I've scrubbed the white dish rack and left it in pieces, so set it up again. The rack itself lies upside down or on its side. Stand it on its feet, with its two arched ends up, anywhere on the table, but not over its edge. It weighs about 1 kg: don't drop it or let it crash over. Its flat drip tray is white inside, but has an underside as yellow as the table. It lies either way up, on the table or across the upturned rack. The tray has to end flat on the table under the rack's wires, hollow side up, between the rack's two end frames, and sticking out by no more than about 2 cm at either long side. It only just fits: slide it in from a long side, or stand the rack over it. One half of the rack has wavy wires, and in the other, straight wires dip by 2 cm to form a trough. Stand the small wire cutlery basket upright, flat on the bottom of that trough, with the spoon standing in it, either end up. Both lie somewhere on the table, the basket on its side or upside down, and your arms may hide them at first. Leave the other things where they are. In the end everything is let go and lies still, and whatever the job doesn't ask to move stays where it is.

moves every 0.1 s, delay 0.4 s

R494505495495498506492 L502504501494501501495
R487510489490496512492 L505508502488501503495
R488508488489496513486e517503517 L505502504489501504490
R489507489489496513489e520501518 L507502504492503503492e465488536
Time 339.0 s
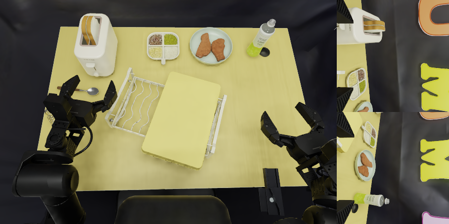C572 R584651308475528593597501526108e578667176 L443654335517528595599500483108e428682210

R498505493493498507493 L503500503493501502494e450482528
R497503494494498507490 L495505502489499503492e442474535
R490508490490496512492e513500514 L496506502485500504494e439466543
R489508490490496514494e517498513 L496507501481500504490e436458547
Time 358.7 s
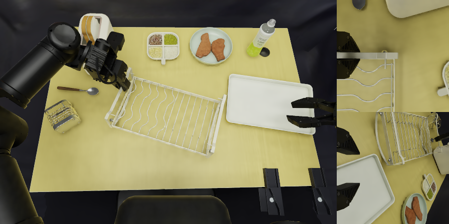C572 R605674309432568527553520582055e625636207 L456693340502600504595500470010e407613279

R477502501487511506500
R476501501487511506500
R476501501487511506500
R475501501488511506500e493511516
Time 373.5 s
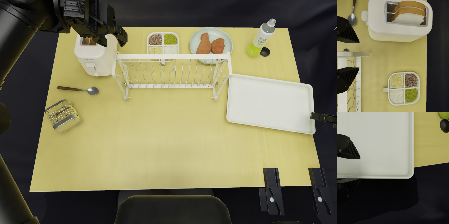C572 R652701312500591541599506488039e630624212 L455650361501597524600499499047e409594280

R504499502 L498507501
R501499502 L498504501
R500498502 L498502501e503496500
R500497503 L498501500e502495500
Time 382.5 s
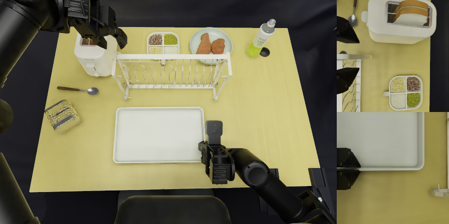C572 R537714287499592539600501500004e602664214 L454654362500598521600500500047e411593281

R502500502
R502500502
R502500502
R502500502
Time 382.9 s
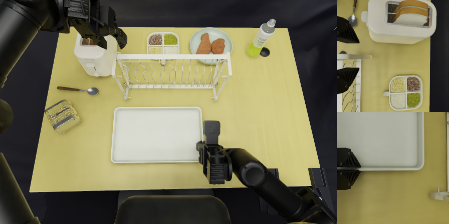C572 R536714287499592539600501500004e602664216 L454654362500598521600500500047e411593281

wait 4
R501499500500500500518
R500499500500500500518
R500486498500500500527
R499474496500500500519
R500460508500500500512e543443565
R506454518500499498505e540429575
R511451534501499498500
R510452542500498498500
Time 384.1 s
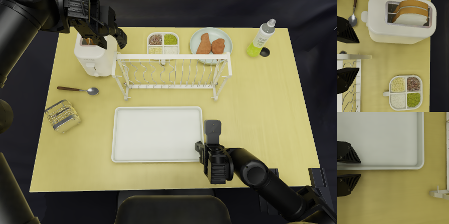C572 R536709287498592538600502499029e606658222 L454654362500598521600500500047e411593281

R509454545499499499505e503459537
R510454546500500499505
R510454545500500499506
R509455543499500500500
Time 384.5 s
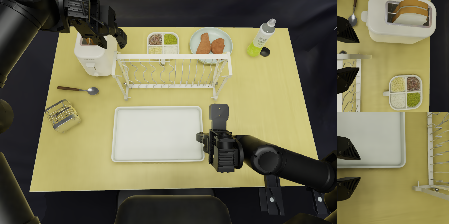C572 R538692296499594534600502500033e616638243 L454654362500598521600500500047e411593281

R509455543499500500500
R508455543499500499500e491460525
R508455542499500499500e488459524
R509454542499500499500
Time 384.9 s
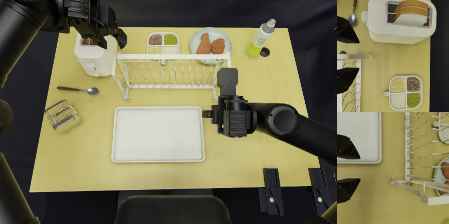C572 R542675312499595531600501500039e615624255 L454654362500598521600500500047e411593281

R509458544498500500500
R508462545497500500500
R508477542
R508490539498500499500
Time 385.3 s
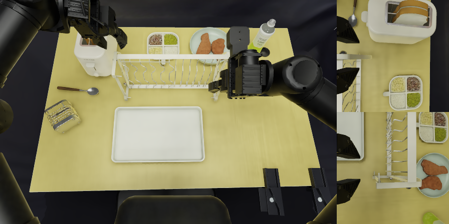C572 R546658329499596528600501500040e610610265 L454654362500598521600500500047e411593281

R507499533e474481517
R503500521e483480510
R505502517499501498508
R504507516498500499508
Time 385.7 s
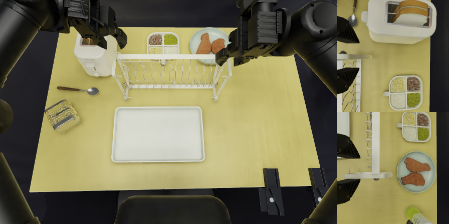C572 R550648346500597525600500500040e602600273 L454654362500598521600500500047e411593281

R502509514498499500506
R502508511e487490506
R501507509e488488504
R504503508
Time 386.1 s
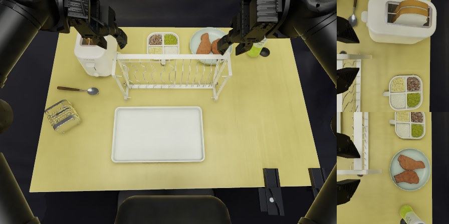C572 R552649354500597523600500500045e595595277 L454654362500598521600500500047e411593281

R501503506
R500505505499500499500
R500505505
R500505505
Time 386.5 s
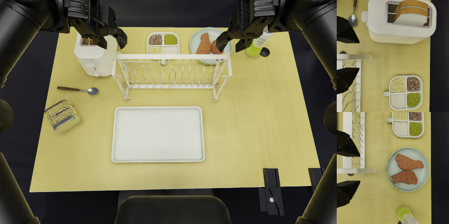C572 R553652359499598522600501500047e589593279 L454654362500598521600500500047e411593281

R500504503
R499503500e494496502
R498502499e496495501
hold
